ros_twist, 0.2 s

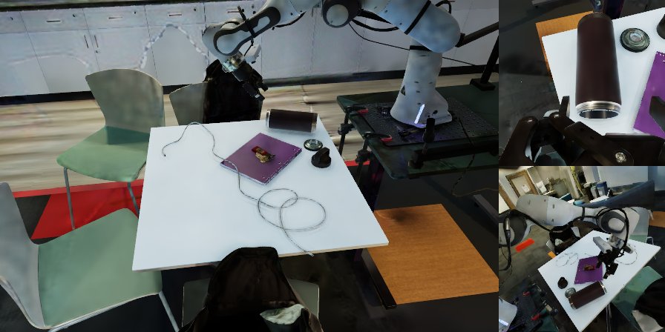R 515 -237 152, -65 24 -72, 35 94 0, 88. Camera 813 1122 860, -13 -78 -61, -99 17 0

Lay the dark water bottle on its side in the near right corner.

twist: {linear: {x: -0.001, y: 0.000, z: 0.002}, angular: {x: 0.00, y: 0.00, z: 0.00}}
gripper: {position: 0.088}
